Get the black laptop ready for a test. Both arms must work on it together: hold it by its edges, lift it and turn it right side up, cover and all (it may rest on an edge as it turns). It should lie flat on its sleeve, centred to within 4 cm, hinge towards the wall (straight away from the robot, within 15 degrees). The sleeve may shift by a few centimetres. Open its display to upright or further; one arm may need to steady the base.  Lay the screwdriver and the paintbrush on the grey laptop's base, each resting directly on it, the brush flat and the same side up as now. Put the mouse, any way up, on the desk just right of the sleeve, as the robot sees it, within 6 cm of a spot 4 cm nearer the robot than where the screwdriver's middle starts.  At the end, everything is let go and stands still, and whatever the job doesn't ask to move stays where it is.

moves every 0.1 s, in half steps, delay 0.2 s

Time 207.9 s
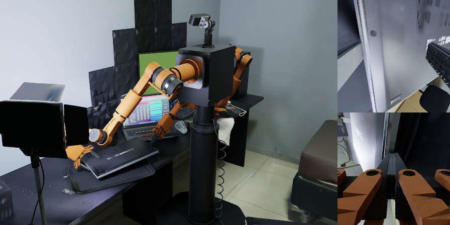C520 R473706673443560443543580541000e589681747 L402715629558572537560431540076e423647569

R505476521495504506509 L524490522507498492500
R505478521496504505507 L524490522506498491500
R504478519496504505506 L524490522506498491500
R504478519495504506506 L524490522507496492500
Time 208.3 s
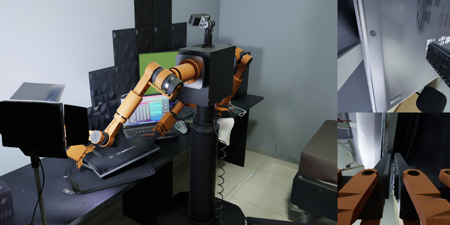C520 R475703677441557443542582538004e593681749 L404714632560569540557428540076e425649569

R505480516495502506506 L523490521507498492500
R504480519496500505509 L521492522505498494500
R504480519498498507509 L524490522507498492500
R503478520495498506508 L524490522507498492500
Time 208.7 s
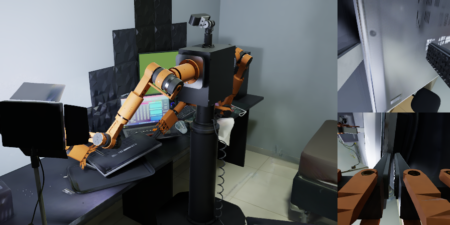C520 R477700681438553442540585535005e598681752 L408715634562566543552425540076e427651569

R504478522495498506506 L524490522507498492506
R504478522495498506505 L525490524507498492500
R505480521495498506505 L523490525507498492500
R503484515496498505505 L520490520506498495500
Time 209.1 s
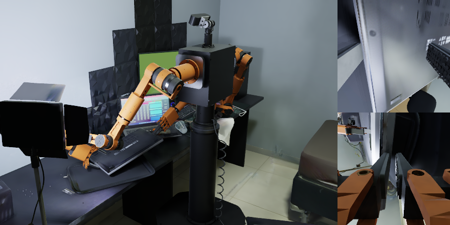C520 R478697685437550440537587533008e600681756 L411715637563563546549423540076e429653570

R503484515498498504505 L520490520506498495500
R503480518496496505505e509498509 L524490522508498494500
R503478520495496506505 L525488524507498492500
R503478520494498505505 L525488524507498492500
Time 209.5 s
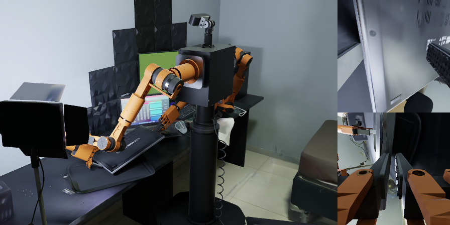C520 R479693690437546437533589532009e603680760 L415714641563560549546420539076e432656570

R505480521495496504500 L525488524508498494500
R505480521496496505500 L525490524508498494500
R503486510 L517490517506498495500
R503488510495498504500 L517488517505498496500
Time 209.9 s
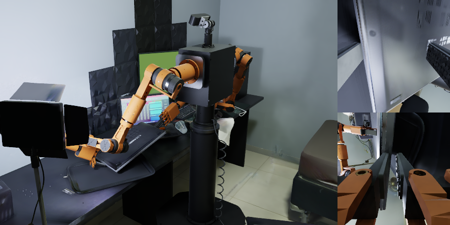C520 R480689694437541434529591529010e605679763 L418714644564557552542418539076e435658570

R505482516494496505500 L522488524506498495500
R504480519495496504500 L523488525506498495500
R506480518495496504500 L525488524506498495500
R506480518494498505500 L525488524508498494500
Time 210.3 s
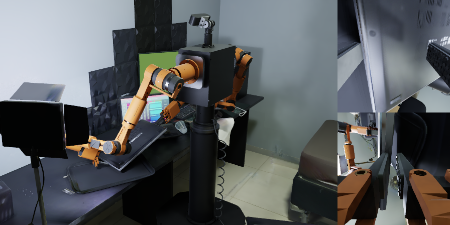C520 R481686697437538432526593527010e606678766 L421714647563555554539417538076e437660570

R506482518495498504500 L524488522506498495500
R504482519496496505500 L523488525506496495500
R504480519495496506500 L524488527508496497500
R506480518494496505500 L526488526506498495500
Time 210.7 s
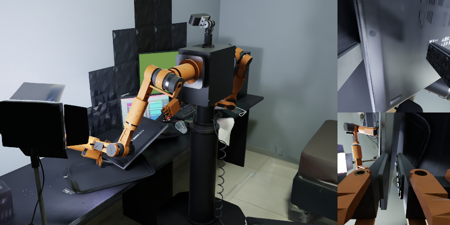C520 R482682702438533429522594524011e608677769 L425714651563552557536415538076e441663570

R506482518495496504500 L526488526506498495500
R504482519495496504500 L526486526506496495500
R504486512495496504500 L521488519505498496500
R503486510495496504500 L523488521506498498500
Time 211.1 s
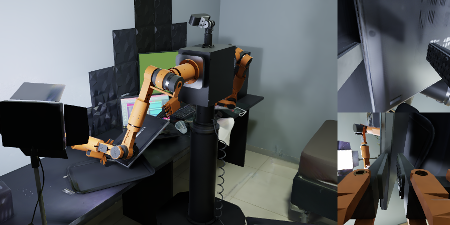C520 R483678707439528426518596521012e608676771 L430713655562550560533413537076e446666570

R505482514495496504500 L523488525506498498500
R505482516495496504500 L526488526505498496500
R505484516495496504500 L526488526505496496500
R505482516494496505500 L526488526506496498500
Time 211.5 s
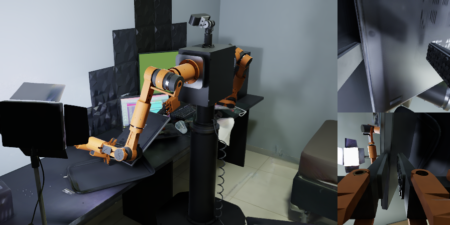C520 R484674710440523423514597518012e608675773 L433713658561549563532413537076e450669570

R504488509495496504500 L520488520506498498500
R504490509496496501500 L520488520
R504486512494496502500 L525488524503498498500
R504484512495496504500e492502496 L526488526504496499500
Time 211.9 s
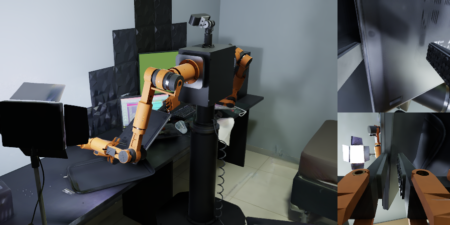C520 R485671713442518421511598515013e608674774 L437713661560548565530412537076e454671570

R505486514495496504500 L526490526504496499500
R504486512495496504500 L526490526
R501490509495496504500 L523488521506498498500
R503490508495496504500 L521488522506498498500
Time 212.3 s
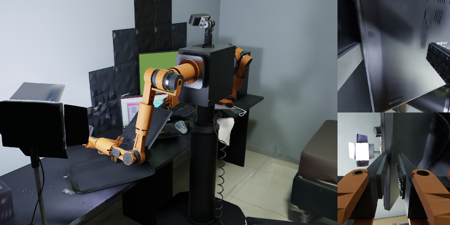C520 R486667717444513418508599511013e606674774 L442713666558548566529412539076e459673571

R504488509496498501500 L524488522503498498500
R501490509496498501500 L522488524504498499500
R502492506497496502500 L521488522504498499500
R502492506497498502500 L519488519
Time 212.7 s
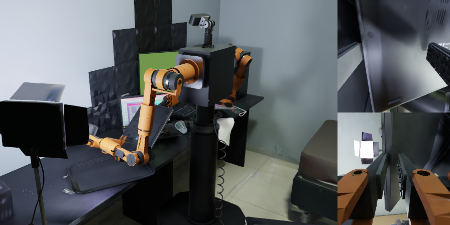C520 R486664719446509417504600508014e605674775 L445713669556548568528412539076e463675571

R502494506497498502500 L519488519504498499500
R502498503 L513488515
R501496502498500501500 L512488513
R501496502 L513486515
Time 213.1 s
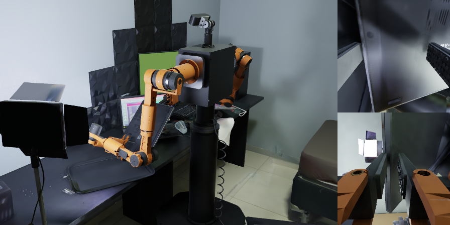C520 R487662721447505416502600505014e605674775 L448714671555548569527412540076e467677572

R501498502497500500500 L515488517504498499500
R501498502 L512488516
R501498502498498501500 L512486513
R500498500 L512486513
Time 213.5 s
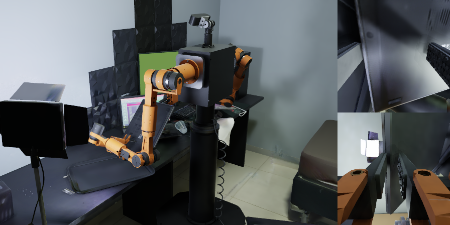C520 R487660722446503416501600503014e605674775 L450714673554548569527412540076e469677572

R500500500 L512488513
R502500499498500501500 L509486513504500499500
R502500499 L509486513
R500502500 L509488513
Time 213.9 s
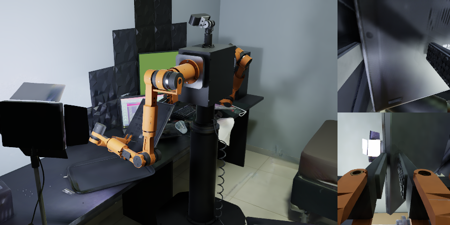C520 R487659722447502415500600502015e604674775 L451714674553548569527413541076e470678573

R500502500 L508486511506500498500
R502502499 L507486510
R502502499499500498500 L508486511
R502500499 L508486511
